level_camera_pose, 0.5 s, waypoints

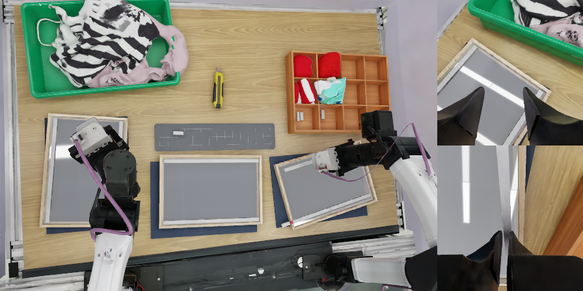R 485 823 27, -33 94 -7, -26 -1 97, 9. L -159 750 74, -51 41 75, 83 0 56, 47. Camera 864, 18 98 7, 98 -18 0
R621706257467594493474499597009 L460688268449541575583500556047

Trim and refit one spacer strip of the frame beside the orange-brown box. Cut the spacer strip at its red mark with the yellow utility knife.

R622707256470595492473499596000 L460688268449541575583500556048
